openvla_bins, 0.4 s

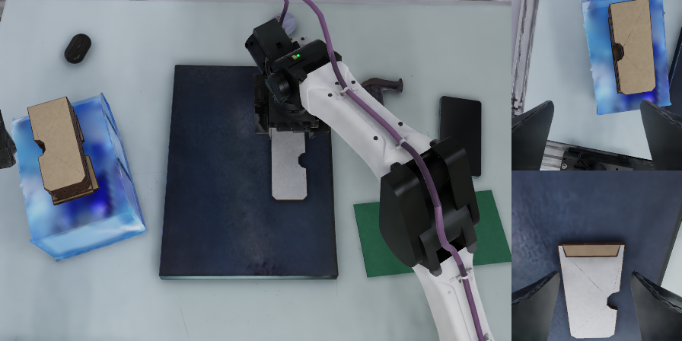R 61 -71 932, 3 8 100, 100 -2 -3, 70. L -351 -27 648, -13 -29 95, 98 -18 8, 84. Camera 880, 0 -39 -92

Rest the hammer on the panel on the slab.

173 123 127 129 124 120 209 128 128 128 128 128 128 251
